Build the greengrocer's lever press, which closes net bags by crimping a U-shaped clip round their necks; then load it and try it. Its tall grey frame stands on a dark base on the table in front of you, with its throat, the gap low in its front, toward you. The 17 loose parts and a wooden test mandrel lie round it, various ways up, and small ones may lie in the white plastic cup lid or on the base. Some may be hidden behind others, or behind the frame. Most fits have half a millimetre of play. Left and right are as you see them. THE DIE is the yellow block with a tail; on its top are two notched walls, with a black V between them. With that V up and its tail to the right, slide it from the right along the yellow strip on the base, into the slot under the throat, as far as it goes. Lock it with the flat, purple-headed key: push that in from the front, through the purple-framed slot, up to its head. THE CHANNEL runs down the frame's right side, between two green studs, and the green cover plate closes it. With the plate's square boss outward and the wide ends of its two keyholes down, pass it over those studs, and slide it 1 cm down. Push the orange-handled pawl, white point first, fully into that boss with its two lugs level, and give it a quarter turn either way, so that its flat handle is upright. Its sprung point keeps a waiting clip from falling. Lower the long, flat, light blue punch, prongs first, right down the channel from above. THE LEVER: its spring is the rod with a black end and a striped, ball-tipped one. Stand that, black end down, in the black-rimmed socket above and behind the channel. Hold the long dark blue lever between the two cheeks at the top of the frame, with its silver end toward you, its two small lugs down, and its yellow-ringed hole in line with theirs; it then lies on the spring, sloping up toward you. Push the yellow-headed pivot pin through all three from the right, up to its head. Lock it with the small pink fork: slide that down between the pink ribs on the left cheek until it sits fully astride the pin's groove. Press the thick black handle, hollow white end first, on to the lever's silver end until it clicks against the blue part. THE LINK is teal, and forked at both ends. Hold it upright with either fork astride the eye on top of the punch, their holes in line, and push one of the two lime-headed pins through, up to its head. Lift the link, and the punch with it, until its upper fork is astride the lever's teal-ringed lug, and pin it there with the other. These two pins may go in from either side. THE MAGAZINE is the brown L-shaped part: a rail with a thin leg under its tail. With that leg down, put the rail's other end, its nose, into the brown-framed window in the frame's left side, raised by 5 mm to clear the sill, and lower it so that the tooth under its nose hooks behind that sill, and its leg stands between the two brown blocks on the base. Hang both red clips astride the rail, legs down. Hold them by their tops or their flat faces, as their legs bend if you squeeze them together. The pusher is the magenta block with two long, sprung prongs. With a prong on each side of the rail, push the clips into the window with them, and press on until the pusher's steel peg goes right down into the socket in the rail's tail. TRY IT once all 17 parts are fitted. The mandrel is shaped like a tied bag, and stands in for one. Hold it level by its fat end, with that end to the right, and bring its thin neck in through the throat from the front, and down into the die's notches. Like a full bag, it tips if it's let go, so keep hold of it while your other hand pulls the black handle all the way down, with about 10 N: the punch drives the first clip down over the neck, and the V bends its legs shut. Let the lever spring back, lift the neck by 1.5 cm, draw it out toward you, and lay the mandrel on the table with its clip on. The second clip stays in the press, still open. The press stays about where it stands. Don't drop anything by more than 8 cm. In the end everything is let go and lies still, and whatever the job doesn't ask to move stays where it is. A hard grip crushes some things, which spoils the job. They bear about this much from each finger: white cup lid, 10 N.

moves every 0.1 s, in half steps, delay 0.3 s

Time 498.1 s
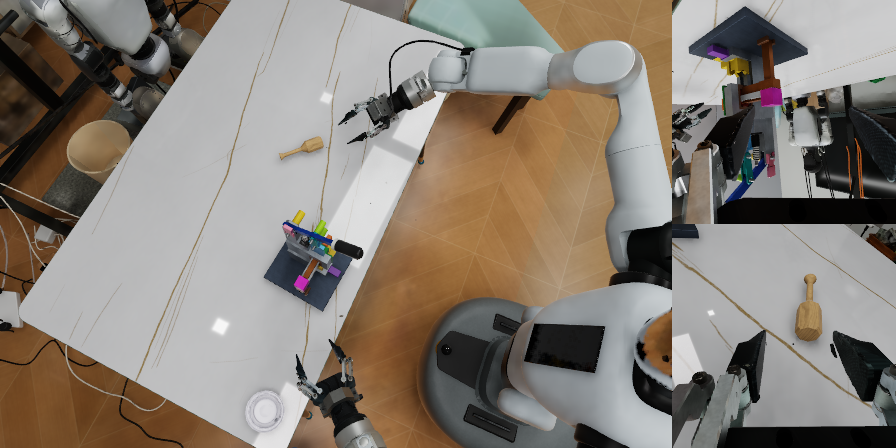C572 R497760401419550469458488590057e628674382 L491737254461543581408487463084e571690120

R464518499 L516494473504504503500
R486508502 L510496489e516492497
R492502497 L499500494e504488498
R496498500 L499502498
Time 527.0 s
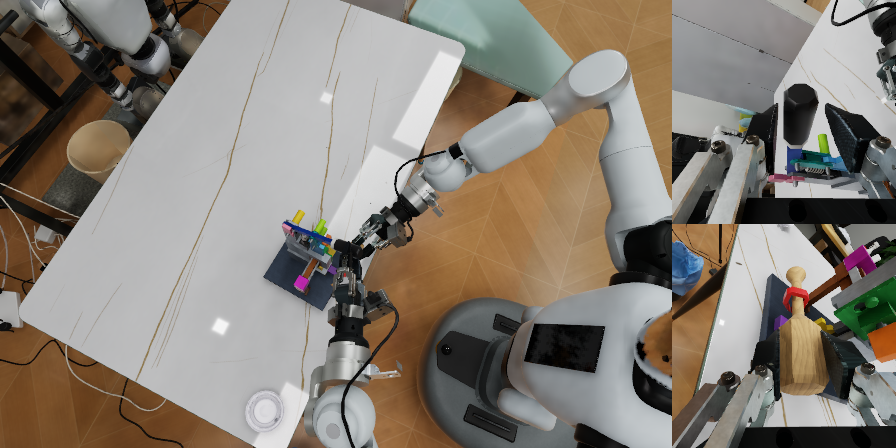C572 R508759311428537442436431535034e636680385 L508698304504524597537590476041e535688146

R492488506
R493492503
R495494503
R496496502
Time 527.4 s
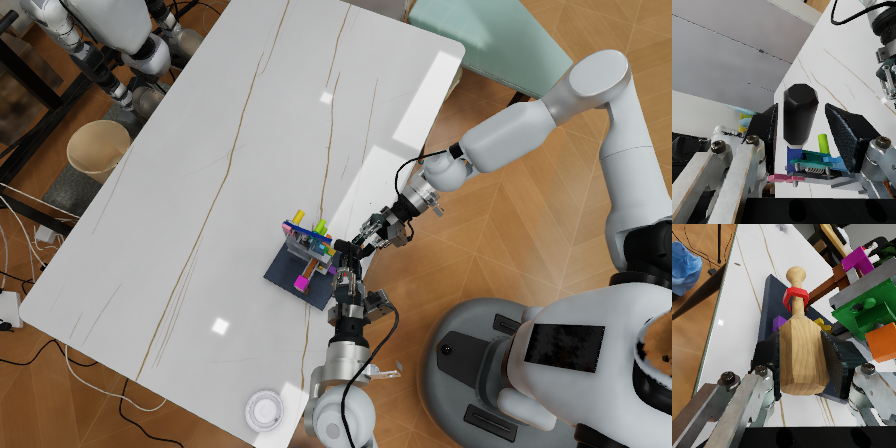C572 R508758312427536442437431536034e636679385 L508698304504524597537590476041e535688146

hold
hold
hold
hold
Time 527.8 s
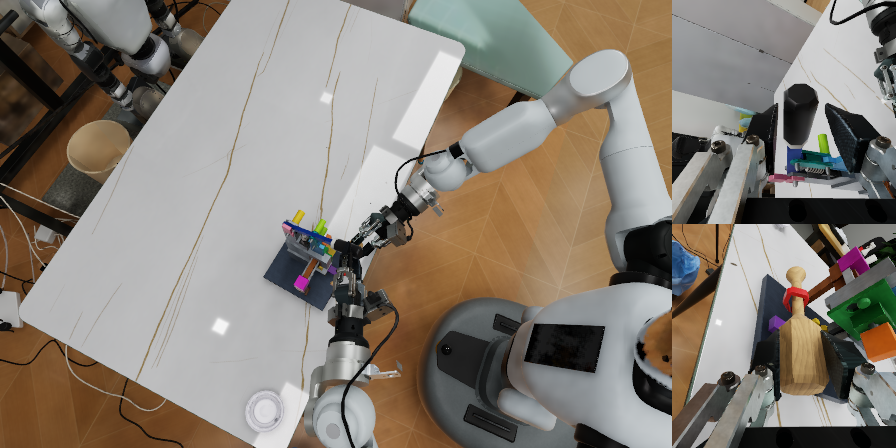C572 R507757312427536442438431536034e638680385 L508698304504524597537590476041e536688145

hold
R517500490 L498496483
R537500480499504498490 L499492465
R567494510483522488490 L496486442503500496500
R587488542465540479490 L498484426503498492500
R571486588462544476490 L487490395506492480509
R548482608465540479490 L487494375508490472509
R524482637469542482490 L481512369509486464515
